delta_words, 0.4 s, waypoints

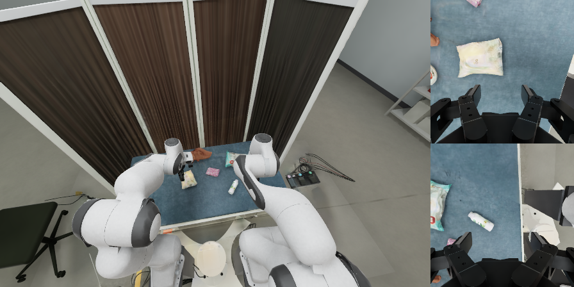R 192 839 462, 0 100 -1, 9 0 -100, 85. L -228 949 540, -2 100 0, 29 0 -96, 60. Camera 1151, -1 76 65, 100 1 0

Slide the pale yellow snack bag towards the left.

L right 77 down 130 away 109 ccw 12 tipright 1 open 1
